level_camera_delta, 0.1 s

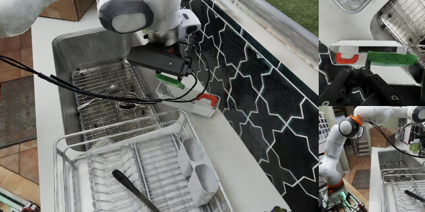R 33 494 543, 11 98 16, -91 3 42, 67. Camera 920, 0 76 65, 100 0 0

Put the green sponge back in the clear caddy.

R501506507502496503485
